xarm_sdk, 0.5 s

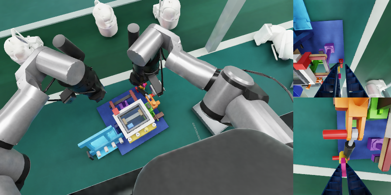R 472 -72 102, 0 6 -100, -26 96 6, 8. L 466 86 166, 5 -22 -97, 98 18 1, 16. Camera 144 23 878, 31 -11 -94, -33 -95 0
right.set_servo_cartesian([471.8, -71.5, 101.9, 176.5, 0.9, -164.7])
right.set_gripper_position(71)
left.set_servo_cartesian([465.6, 85.5, 166.1, 179.6, 13.2, 100.1])
left.set_gripper_position(135)

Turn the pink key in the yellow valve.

right.set_servo_cartesian([469.5, -71.4, 100.9, 176.6, -0.1, -181.0])
right.set_gripper_position(0)
left.set_servo_cartesian([465.5, 85.5, 166.1, 179.6, 13.3, 100.2])
left.set_gripper_position(126)
